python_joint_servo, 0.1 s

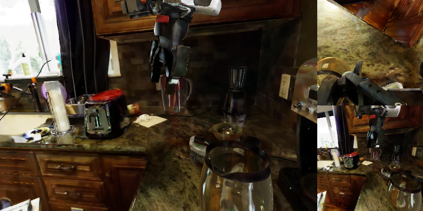R joints -3 -13 -10 -115 8 93 -3, 447 -67 300, -14 21 -97, 21 96 18, 84. Camera 232 -404 369, 50 82 -27, 84 -54 -6
arm.servo_j([-0.060, -0.221, -0.175, -2.006, 0.137, 1.622, -0.057])
arm.gripper.move(0.084)

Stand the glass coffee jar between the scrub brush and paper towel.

arm.servo_j([-0.073, -0.244, -0.201, -2.085, 0.134, 1.777, -0.120])
